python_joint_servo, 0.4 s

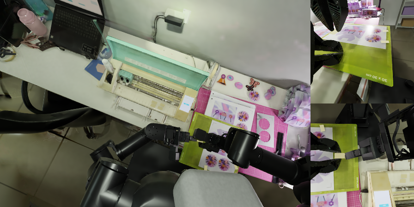R joints -67 -44 88 -133 -53 79 10, 277 -92 96, 1 19 -98, 100 -1 1, 17. L joints 1 22 -33 -100 -80 -39 -36, 281 -77 17, 17 -69 -70, -16 68 -72, 0. Camera 167 146 1051, 22 8 -97, 36 -93 0
right.servo_j([-1.161, -0.772, 1.530, -2.320, -0.920, 1.382, 0.183])
right.gripper.move(0.017)
left.servo_j([0.014, 0.387, -0.575, -1.753, -1.402, -0.685, -0.635])
left.gripper.move(0.000)

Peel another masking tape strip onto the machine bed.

right.servo_j([-1.093, -0.434, 1.213, -1.933, -1.073, 1.559, 0.053])
right.gripper.move(0.013)
left.servo_j([0.014, 0.386, -0.575, -1.754, -1.402, -0.685, -0.639])
